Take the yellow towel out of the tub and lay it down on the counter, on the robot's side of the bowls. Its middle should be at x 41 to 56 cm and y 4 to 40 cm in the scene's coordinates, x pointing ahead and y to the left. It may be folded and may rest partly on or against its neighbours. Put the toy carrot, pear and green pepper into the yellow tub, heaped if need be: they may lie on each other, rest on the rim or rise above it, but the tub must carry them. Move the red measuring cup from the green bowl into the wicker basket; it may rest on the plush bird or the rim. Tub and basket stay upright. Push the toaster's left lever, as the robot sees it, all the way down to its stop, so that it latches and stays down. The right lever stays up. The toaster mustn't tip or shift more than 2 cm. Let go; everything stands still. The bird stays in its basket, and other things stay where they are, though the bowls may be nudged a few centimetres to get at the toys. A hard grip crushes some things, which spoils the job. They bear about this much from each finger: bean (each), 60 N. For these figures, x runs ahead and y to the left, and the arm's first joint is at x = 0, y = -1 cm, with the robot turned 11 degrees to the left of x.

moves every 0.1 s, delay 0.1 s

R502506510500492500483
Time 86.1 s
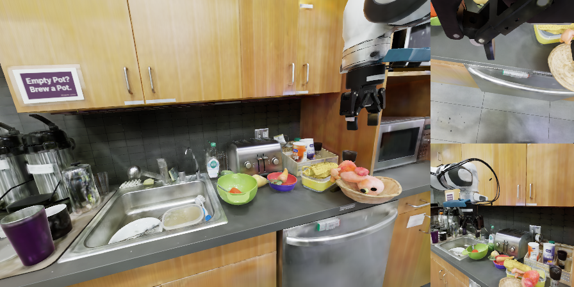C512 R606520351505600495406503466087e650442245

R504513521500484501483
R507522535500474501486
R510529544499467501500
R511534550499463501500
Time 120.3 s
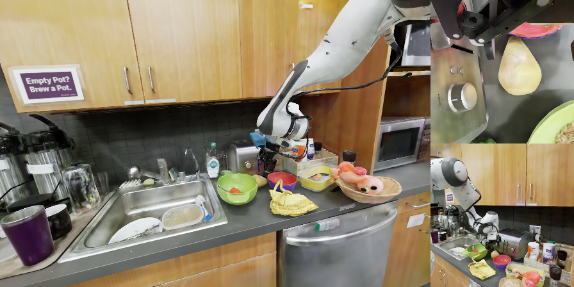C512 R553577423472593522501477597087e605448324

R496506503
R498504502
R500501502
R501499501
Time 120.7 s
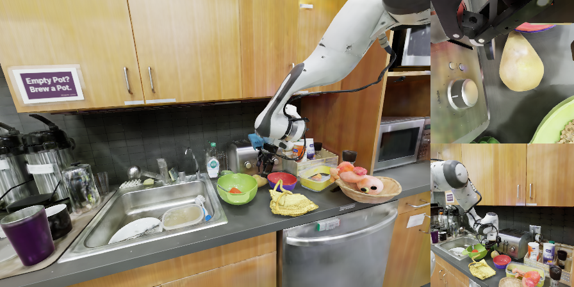C512 R552579424473594522502478597087e604449325

R502498500
R502498499
R501499498
R501499498
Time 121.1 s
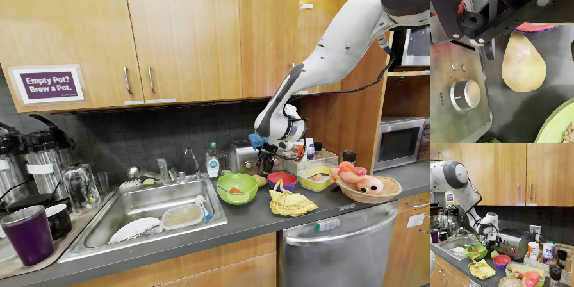C512 R552578425473594523503477597087e603450325

R500499498
R500499498
R501499498
R501499498
R501499498
R499508500
R497517503
R495524504
R493529507
R491529510
R491528513
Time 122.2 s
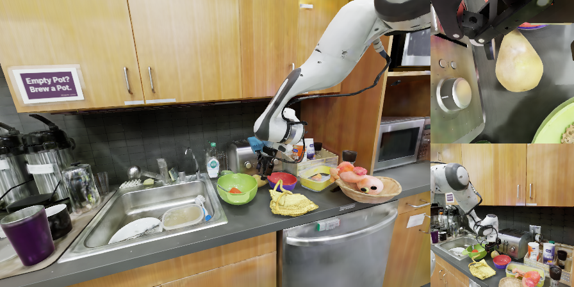C512 R551585424474594521503479598087e601453328

R492525514
R492522514502499502500
R493519513502499502500
R494516512502499502500
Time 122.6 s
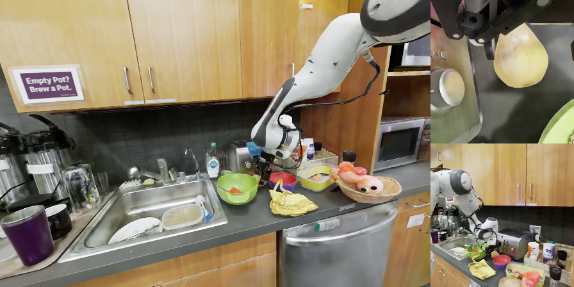C512 R549590425474594521503479598087e600456331

R494515511
R494514510
R495512509
R495512509
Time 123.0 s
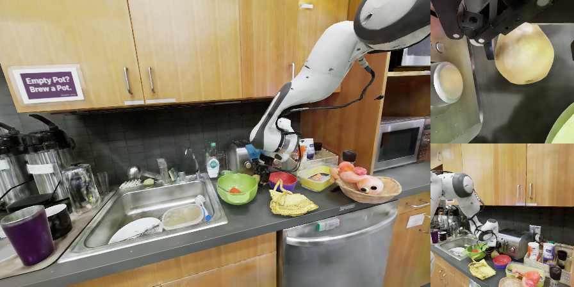C512 R548593426474594521503479598087e599458333

R496512509
R497510508
R497508508
R498506507
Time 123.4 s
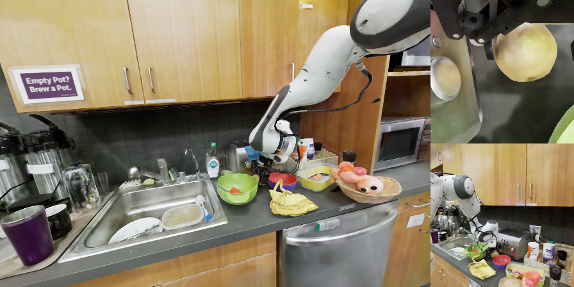C512 R548594427474594521503479598087e598459334

R498505507
R498505506502499501460
R498505506502499501460
R498505505501499501460
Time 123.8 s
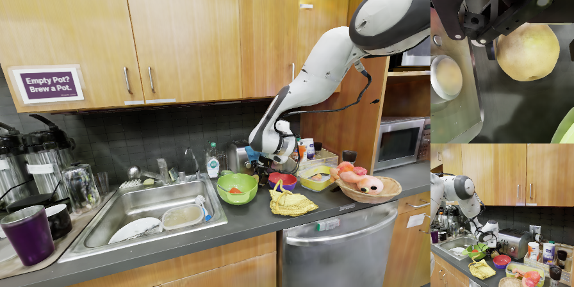C512 R548595427473594522503478597074e598460334

R499504504501499501460
R499502502500499500460
R500502500500500500460
R500502499500500500460
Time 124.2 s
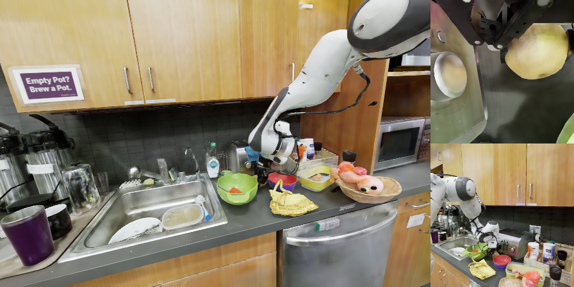C512 R547595429472593523502477597058e598461335

R501502499500500500460
R501502499
R501502499
R501502499
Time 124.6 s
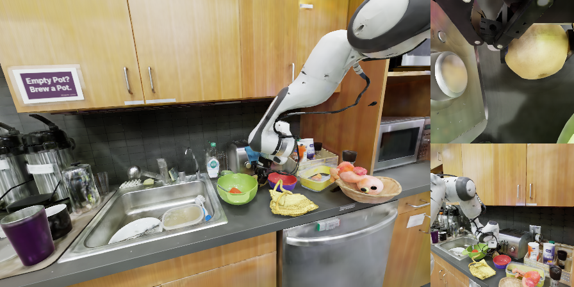C512 R547595429472593523502477597058e598461335

R501502499
R501502499
R501502499
R501502499
R501502499
R501502499
R501502499
R501502499
R501502498
R501502498
R501502498
R501502498
R501502498
R501502498
R498499498502493497490
R494496497504485495490
R490492495508476492490
R487488494510470490490
R488474493509475491490
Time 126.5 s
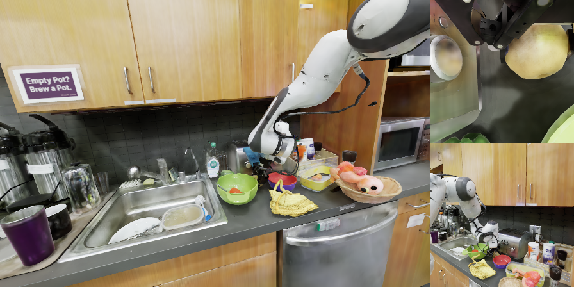C512 R545595428472593523483472594058e598461335

R491460493507481493490
R502445492504489495490
R513433490501494496490
R539431485496497495490
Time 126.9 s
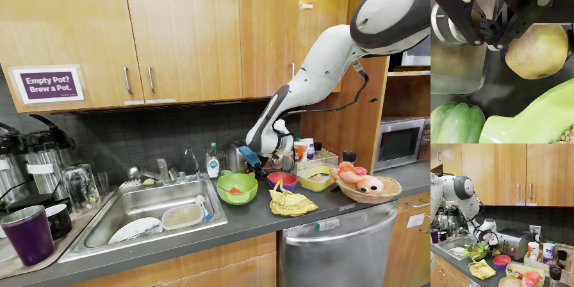C512 R542587429474593525467467588058e599457331

R560433480492499494490
R579441479490501492490
R588448478489501492490
R592460479489502491490
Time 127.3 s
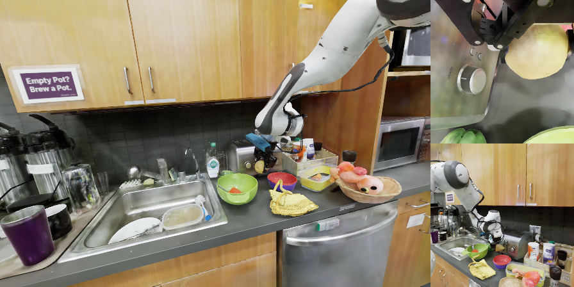C512 R561573429480596519463475589058e607448325

R592470481489501491490
R592478484489501491490
R592483487489500492490
R591486490489500492490
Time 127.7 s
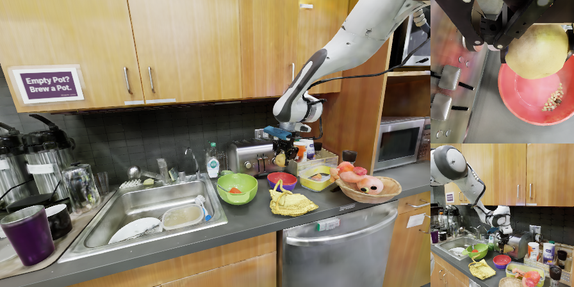C512 R592568428490599508463489592058e616444322

R591486492489499492490
R588485494490499492490
R586483497490499492490
R576484499491499492490
